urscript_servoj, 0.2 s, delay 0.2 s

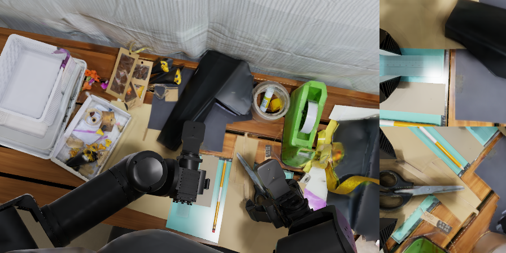R joints 13 -23 32 -109 18 62 28, 244 -144 39, 20 22 -95, 75 -66 1, 82. L joints 0 14 -39 -86 83 42 69, 211 50 16, 0 -1 -100, 14 -99 1, 30. Camera 159 27 1021, 19 6 -98, 30 -95 0
servoj([0.2307, -0.4018, 0.5594, -1.9085, 0.3077, 1.0795, 0.4929]) # right
rq_move(34) # right
servoj([0.0021, 0.2363, -0.6807, -1.5047, 1.4499, 0.7344, 1.2042]) # left
rq_move(174) # left

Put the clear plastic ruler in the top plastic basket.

servoj([0.2083, -0.3693, 0.5531, -1.7796, 0.2922, 0.9981, 0.4690]) # right
rq_move(116) # right
servoj([0.0097, 0.3166, -0.6999, -1.6634, 1.5993, 0.7166, 1.3434]) # left
rq_move(204) # left
